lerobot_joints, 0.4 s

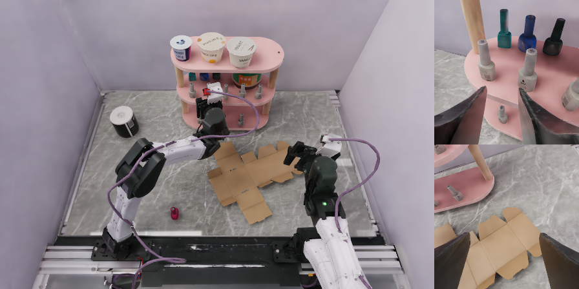R joints 3 34 26 -4 8 16, 282 -304 210, 98 -9 -20, -13 -97 -22, 87. L joints -46 122 85 48 -65 11, 487 37 237, 93 35 7, 35 -94 0, 40. Camera -187 -25 966, 54 1 -84, 1 -100 0
{"right_j1.pos": 2.7, "right_j2.pos": 34.0, "right_j3.pos": 25.5, "right_j4.pos": -3.7, "right_j5.pos": 8.4, "right_j6.pos": 15.6, "right_grip.pos": 100, "left_j1.pos": -46.1, "left_j2.pos": 122.3, "left_j3.pos": 85.5, "left_j4.pos": 48.1, "left_j5.pos": -65.4, "left_j6.pos": 11.1, "left_grip.pos": 46}

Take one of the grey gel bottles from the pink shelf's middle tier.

{"right_j1.pos": 2.7, "right_j2.pos": 34.0, "right_j3.pos": 25.5, "right_j4.pos": -3.7, "right_j5.pos": 8.4, "right_j6.pos": 15.6, "right_grip.pos": 100, "left_j1.pos": -45.4, "left_j2.pos": 122.7, "left_j3.pos": 86.4, "left_j4.pos": 48.2, "left_j5.pos": -70.8, "left_j6.pos": 12.5, "left_grip.pos": 46}
